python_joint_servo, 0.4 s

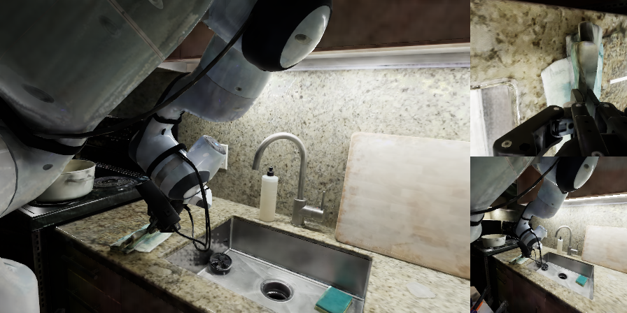R joints -52 44 62 -144 -3 168 6, 448 242 69, -2 60 -80, 2 80 60, 9. Camera -65 -314 431, 86 49 -18, 50 -86 6
arm.servo_j([-0.911, 0.767, 1.091, -2.507, -0.054, 2.939, 0.109])
arm.gripper.move(0.009)

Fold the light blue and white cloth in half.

arm.servo_j([-0.895, 0.805, 1.045, -2.499, -0.083, 2.974, 0.064])
arm.gripper.move(0.000)
